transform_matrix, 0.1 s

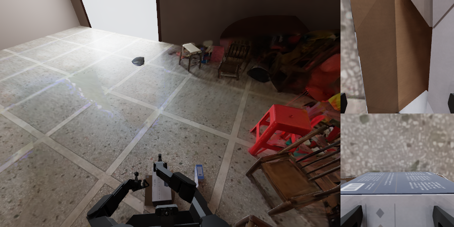R 543 56 172, 31 1 -95, 0 -100 -1, 70. L 418 205 106, 12 -60 -79, -2 -80 61, 98. Camera -48 -16 1464, 70 -3 -71, -5 -100 -1
right matrix: 0.952 0.005 0.307 0.543 0.001 -1.000 0.013 0.056 0.307 -0.012 -0.952 0.172; gripper: 0.070
left matrix: 0.993 -0.020 0.116 0.418 0.054 -0.796 -0.603 0.205 0.104 0.606 -0.789 0.106; gripper: 0.098

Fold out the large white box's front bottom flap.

right matrix: 0.959 0.005 0.284 0.538 0.002 -1.000 0.008 0.053 0.284 -0.007 -0.959 0.165
left matrix: 0.990 0.016 0.142 0.412 0.111 -0.711 -0.695 0.208 0.090 0.703 -0.705 0.103; gripper: 0.099
